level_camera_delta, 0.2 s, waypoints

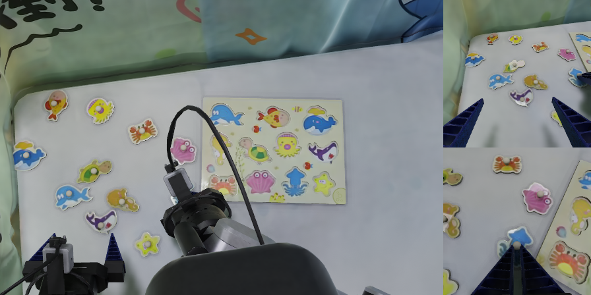R -73 1117 185, -30 79 53, 88 0 48, 11. L -252 1018 89, -1 56 83, 100 2 0, 103. Camera 1134, 0 97 25, 100 0 0

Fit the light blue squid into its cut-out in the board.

R501495501500500500489
